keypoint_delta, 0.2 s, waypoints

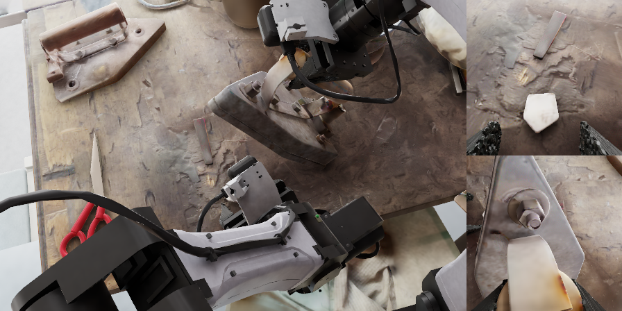R 40 521 374, -59 81 1, -20 -15 97, 39. L -38 676 257, -44 57 69, 83 -4 56, 57. Camera 715, -7 90 44, 100 8 0

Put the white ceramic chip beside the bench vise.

R505514514491492541508504466 L495514509493494501499488509
